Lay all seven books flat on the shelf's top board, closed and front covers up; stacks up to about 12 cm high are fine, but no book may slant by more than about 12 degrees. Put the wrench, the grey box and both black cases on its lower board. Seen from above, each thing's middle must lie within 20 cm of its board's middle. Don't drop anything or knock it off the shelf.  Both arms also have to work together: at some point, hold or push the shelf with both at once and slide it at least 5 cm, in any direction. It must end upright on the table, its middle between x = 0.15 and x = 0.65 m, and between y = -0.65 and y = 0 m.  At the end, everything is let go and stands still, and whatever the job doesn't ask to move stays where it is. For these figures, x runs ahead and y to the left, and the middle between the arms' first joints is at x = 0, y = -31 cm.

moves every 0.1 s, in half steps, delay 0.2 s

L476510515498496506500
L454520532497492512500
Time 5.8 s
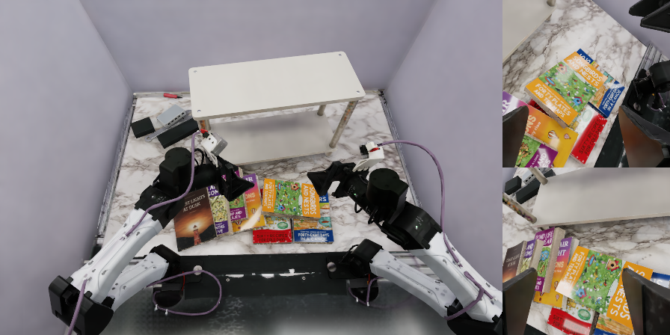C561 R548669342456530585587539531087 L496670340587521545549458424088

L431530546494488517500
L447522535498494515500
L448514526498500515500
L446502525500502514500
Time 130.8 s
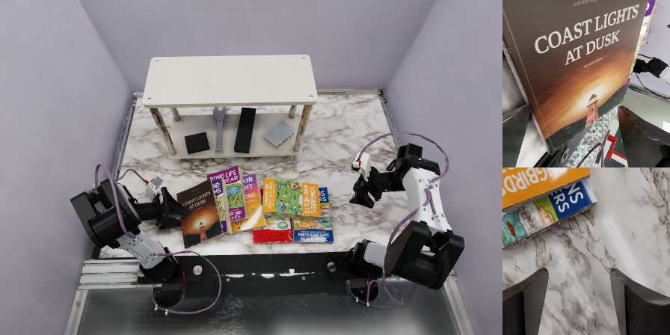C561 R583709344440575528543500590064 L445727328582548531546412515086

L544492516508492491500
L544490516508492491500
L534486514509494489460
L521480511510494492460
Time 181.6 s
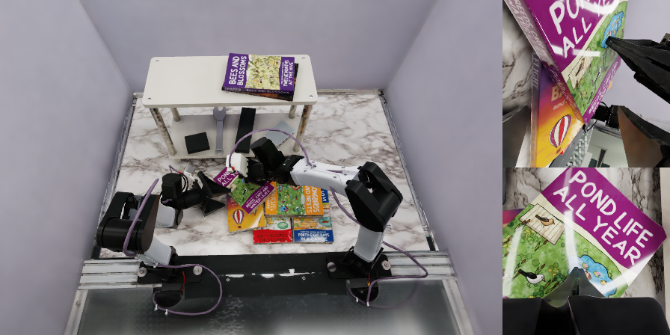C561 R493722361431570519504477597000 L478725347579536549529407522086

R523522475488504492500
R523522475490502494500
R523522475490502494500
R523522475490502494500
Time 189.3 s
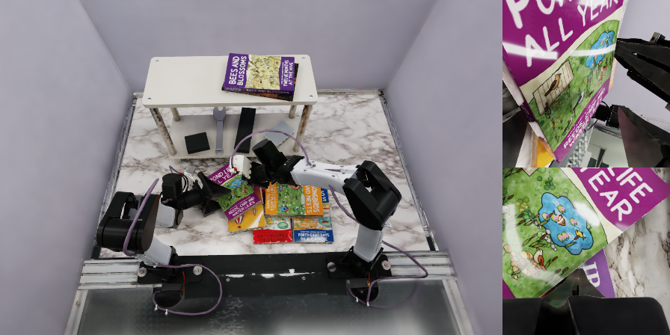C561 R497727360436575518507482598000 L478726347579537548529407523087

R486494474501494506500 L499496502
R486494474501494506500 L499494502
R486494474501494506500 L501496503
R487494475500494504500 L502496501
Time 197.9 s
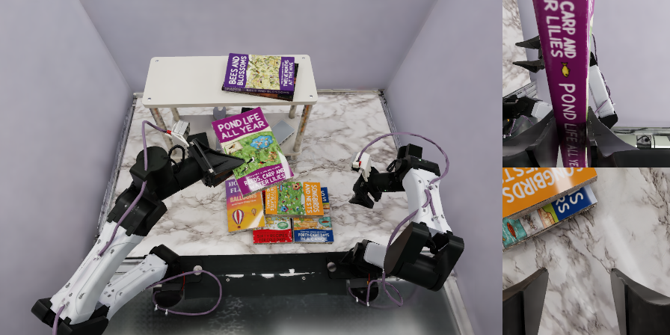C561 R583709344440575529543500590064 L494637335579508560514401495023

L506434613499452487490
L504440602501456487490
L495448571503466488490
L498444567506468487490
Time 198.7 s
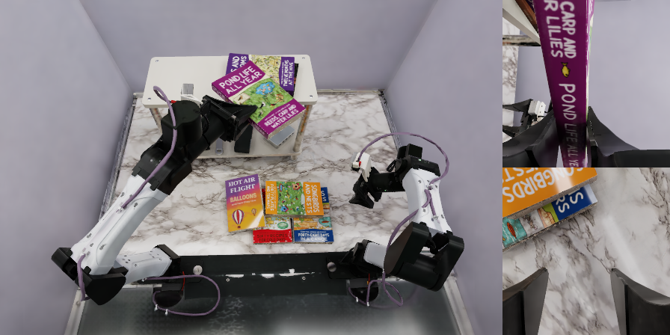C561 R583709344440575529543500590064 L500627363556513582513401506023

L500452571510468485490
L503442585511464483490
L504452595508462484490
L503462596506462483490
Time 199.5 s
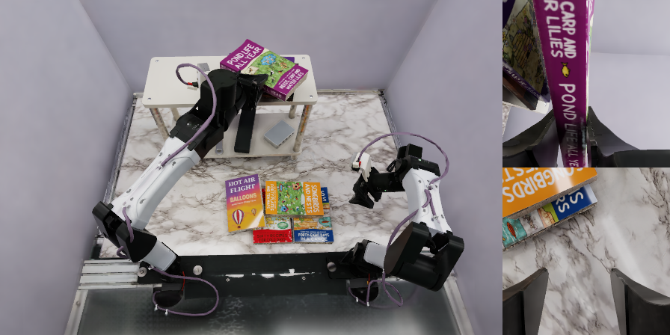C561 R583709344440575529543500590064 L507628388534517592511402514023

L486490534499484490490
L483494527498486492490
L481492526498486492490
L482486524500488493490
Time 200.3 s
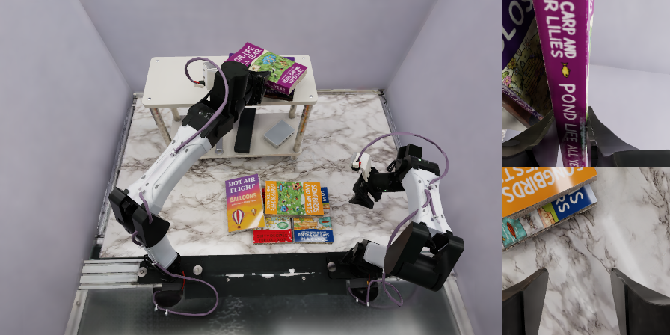C561 R583709344440575529543500590064 L508633395529525592510403523023

L483502515498490496490
L483504515498490496490
L484504514498490496490
L484504514498490496490
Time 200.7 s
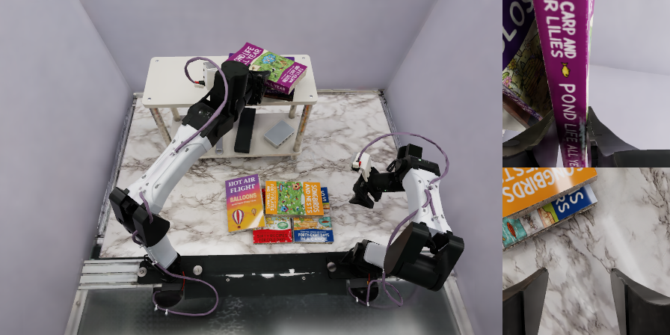C561 R583709344440575529543500590064 L508633395529525592509403523023

L484504514497490498490
L484504514498490499490
L483504513498492499490
L484506511498492499490
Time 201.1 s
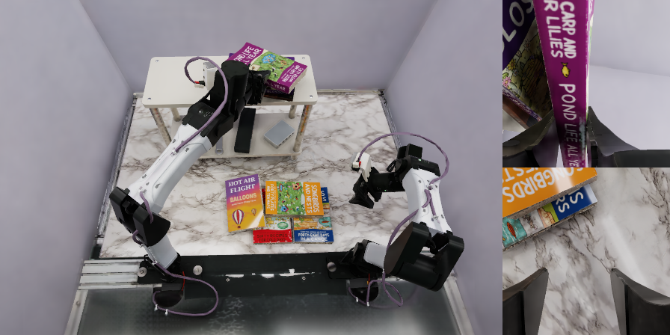C561 R583709344440575529543500590064 L508633396529525592509403524023

L485506509498492499490
L487506509500492500490
L491506506499494502490
L495506504
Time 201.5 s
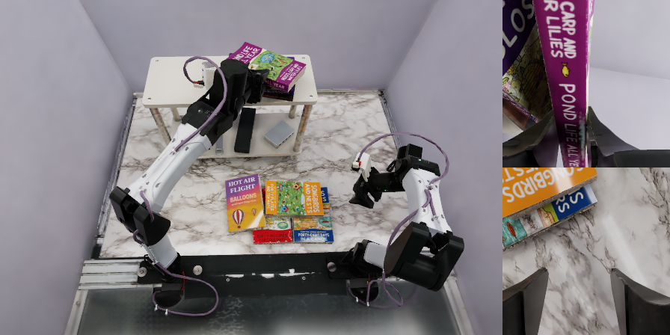C561 R583709344440575529543500590064 L507633396528525593507403524023

L499506502
L500506500
L500506500
L500506500
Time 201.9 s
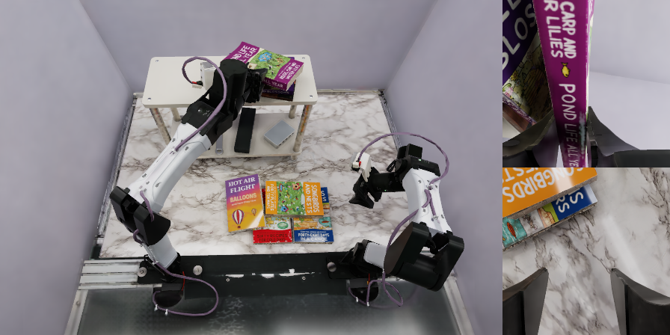C561 R583709344440575529543500590064 L506633397526525593507403524023

L501504498
L501504498
L501504498
L501504498
L501504498
L501504498
L501504498
L501504498
L501504498
L501504498
L501504498
L503506502492500502505
L503508507483500504500
L504510509477502507514
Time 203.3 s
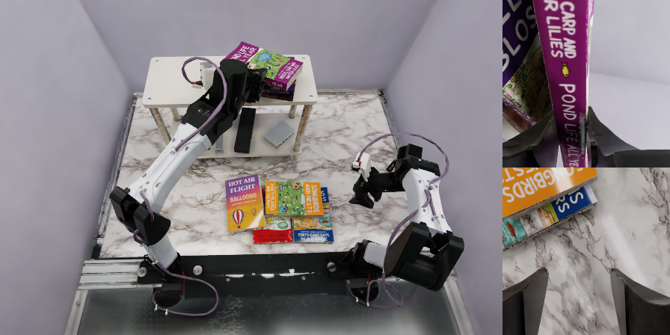C561 R583709344440575529543500590064 L506633397525525593507403524023

L504516509471502508512
L504522505469502508527
L504516498470504507517
L501510477476504504513
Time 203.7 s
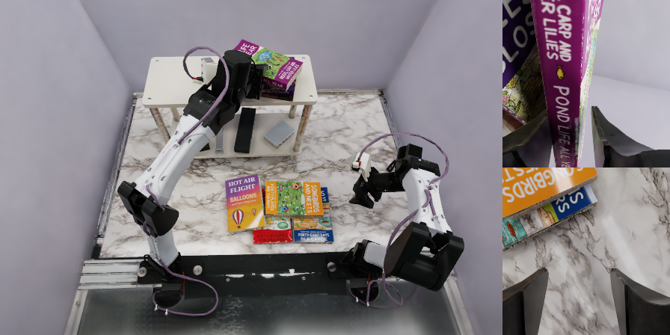C561 R583709344440575529543500590064 L506634400523534591510406533037

L494512458482504503500
L490510441488504500500
L487498430494506498500
L481492407501506498500
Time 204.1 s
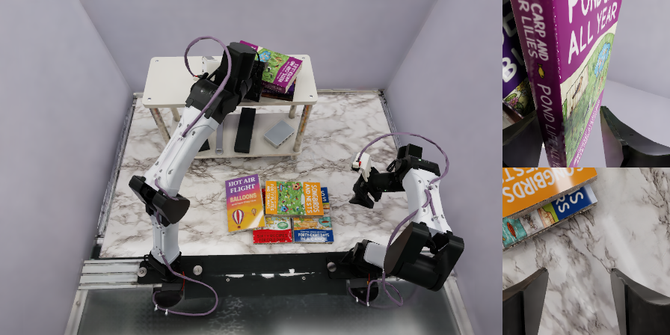C561 R583709344440575529543500590064 L506636400521544588511410542051

L481486396508506498500
L481488388515512498500
L479470394526514493500
L484464428524512492500
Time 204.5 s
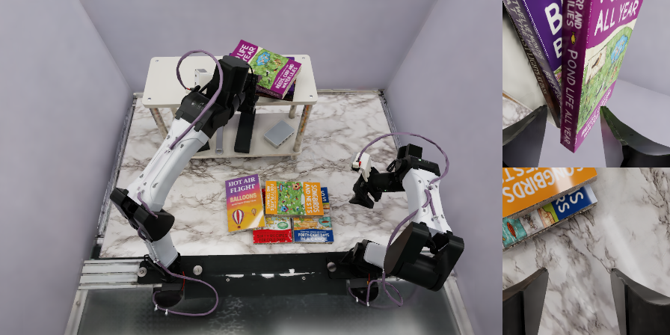C561 R583709344440575529543500590064 L502639389521546586512411545051

L484484443518520497510
L487510449511530502510
L491538451503534507507
L486548444499542509508
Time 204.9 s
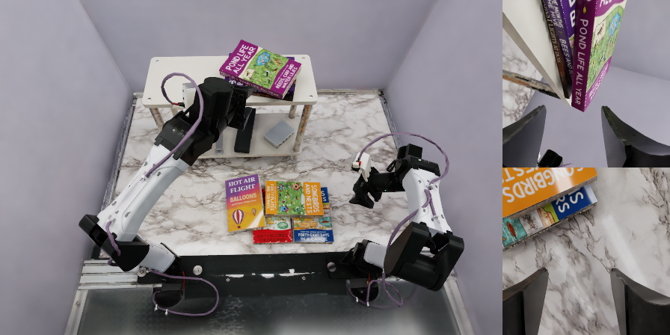C561 R583709344440575529543500590064 L497636377526538589511407536057

L484542443500546507508
L487546439499548509506
L488554438499550509519
L490560437499552509518
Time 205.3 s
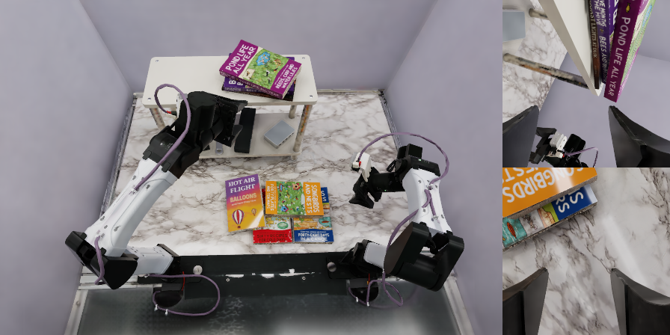C561 R583709344440575529543500590064 L491645371534542584519409538068

L490566437499552509514
L490568437500554507500
L495566437501556506500
L494566439501556506500
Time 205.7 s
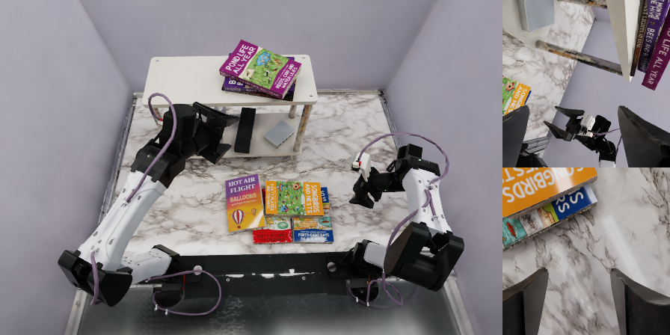C561 R583709344440575529543500590064 L485656364545548575529412539086

L495570440502558504500
L496570443503558502500
L496570443504558500500
L497570446507560497500
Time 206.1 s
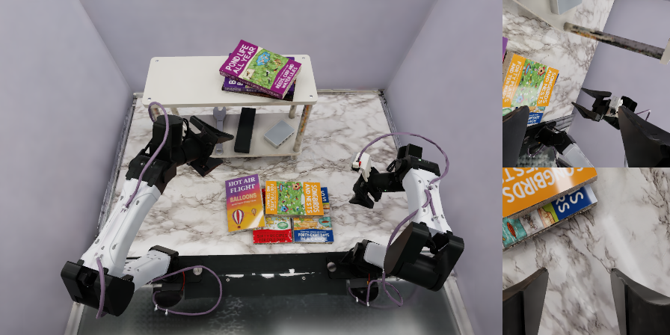C561 R583709344440575529543500590064 L480669359556553564538415537086

L497570446509560494500
L499568450508560491500
L502574452508560488500
L502578456507560485500
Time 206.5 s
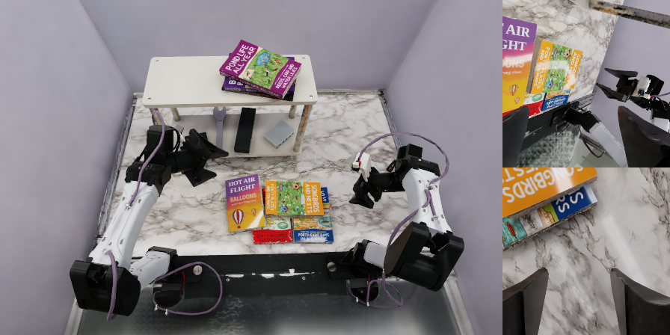C561 R583709344440575529543500590064 L476681354566554552545416531086

L504574457505556484500
L505574456506556480500
L507572455509554475500
L510570454508552472500
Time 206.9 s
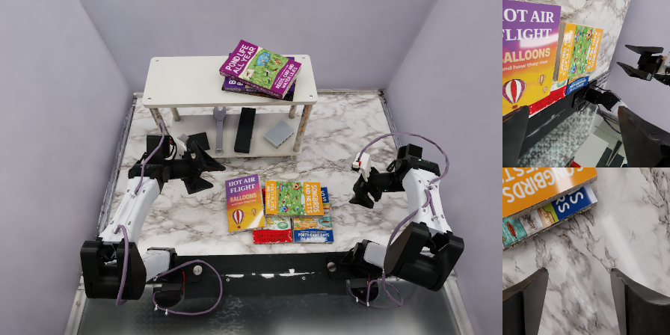C561 R583709344440575529543500590064 L473694350576554537548416524086

L510544462508540477500
L514530464511536476500
L514520466511530476500
L515524465506528475500
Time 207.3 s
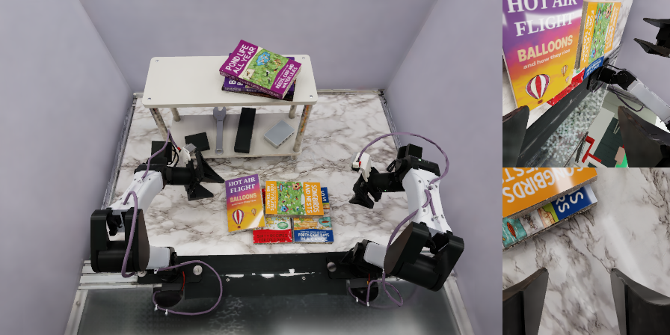C561 R583709344440575529543500590064 L472706347584550523547413517086

L514526464501524477500
L513518468502522478500
L514510471502520478500
L513506473501518479500
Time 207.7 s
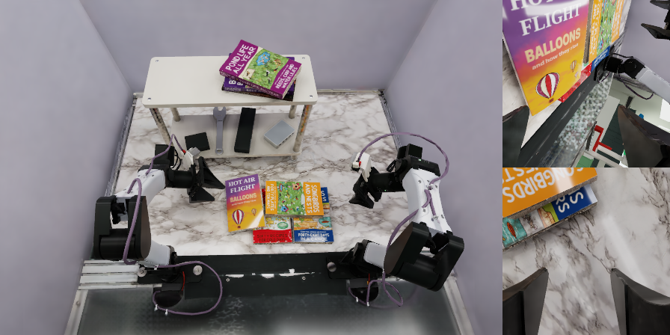C561 R583709344440575529543500590064 L473712345587546516545411510086

L513504473500516478500
L511504471500514478500
L512504470497514479500
L511500471497512479500
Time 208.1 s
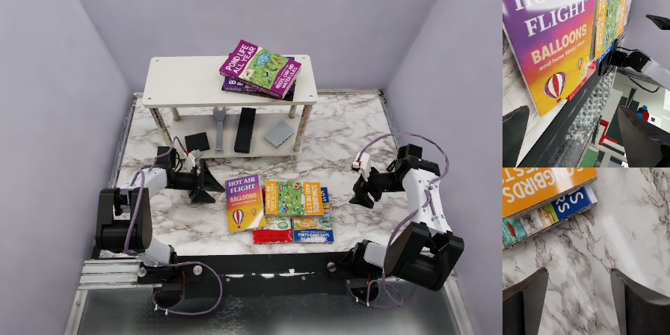C561 R583709344440575529543500590064 L473715344589544512544410507086

L511494476496510481500
L512488477496508481500
L511484479496508481500
L511484479496506481500
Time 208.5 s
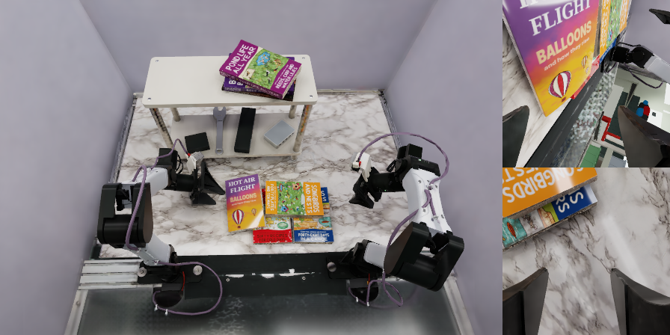C561 R583709344440575529543500590064 L473717343590543510543410505086

L511484479495506482500
L510486478494506484500
L508486484496504488500
L506490487496504491500
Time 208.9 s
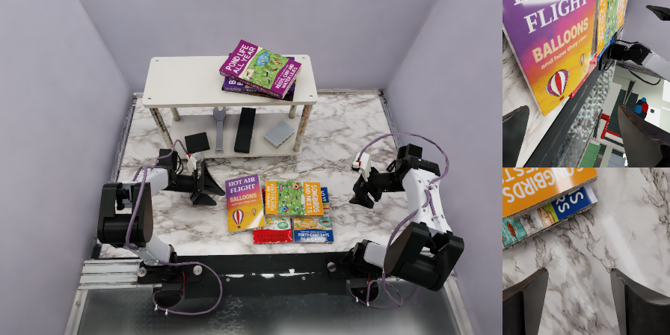C561 R583709344440575529543500590064 L474716342591540509540408505086

L504492490497502493500
L502496497
hold
hold
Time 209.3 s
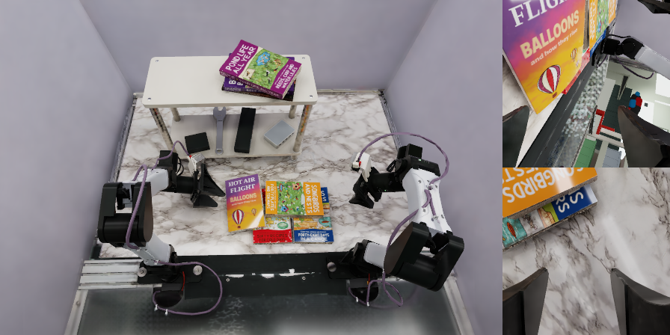C561 R583709344440575529543500590064 L474715341593536507535407505086

hold
hold
R484492518493510496485
R466482535489520491485
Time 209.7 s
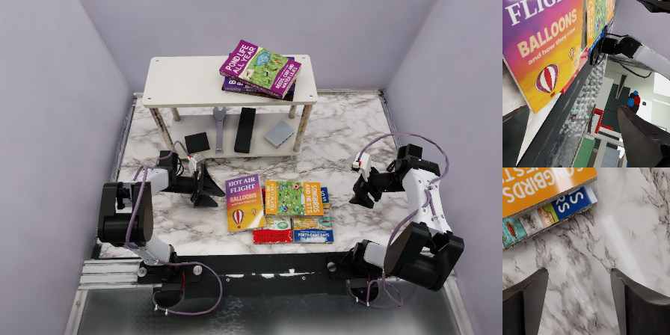C561 R583709344440575529543500590064 L475715340593535507535406505086

R445474553487530487474
R439466566491540485484
R462468563497540486489
R460472562499546487483
